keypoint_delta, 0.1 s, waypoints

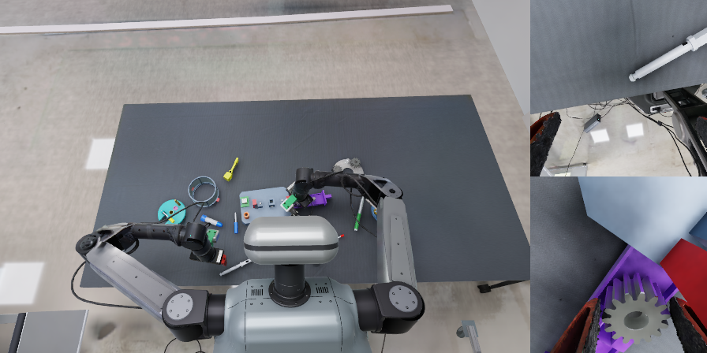R 113 1153 391, -3 100 -1, -66 -1 75, 42. L -214 1062 131, 6 98 -18, 98 -9 -17, 92. Camera 1189, -2 92 40, 100 2 0

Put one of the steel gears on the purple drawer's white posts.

R499502500472500531528501469
